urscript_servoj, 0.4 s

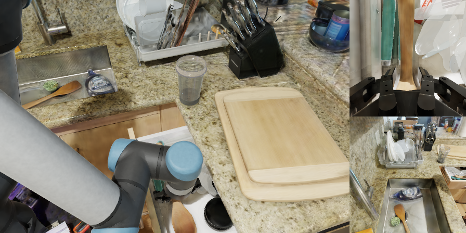R joints -242 -69 130 -146 -79 -117, 354 -283 86, 12 17 -98, 82 -58 0, 39. Camera 78 -483 782, 56 41 -72, 59 -80 0
servoj([-4.2236, -1.2054, 2.2776, -2.5476, -1.3832, -2.0470])
rq_move(139)

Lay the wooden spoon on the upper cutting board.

servoj([-4.2234, -1.1910, 2.2786, -2.5629, -1.3833, -2.0477])
rq_move(150)
